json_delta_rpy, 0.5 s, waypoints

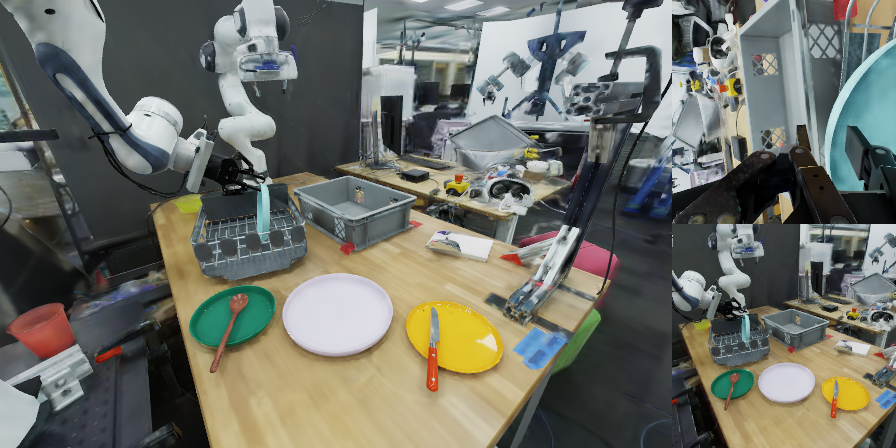R 549 334 225, 84 -24 -49, -47 12 -87, 32. Camera 293 -439 447, 51 75 -43, 81 -58 -5

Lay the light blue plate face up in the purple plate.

{"arm": {"position": {"x": 7.7, "y": 5.8, "z": -7.3}, "rotation": {"roll": 0.4, "pitch": 0.6, "yaw": 0.0}, "grip": 0.37}}
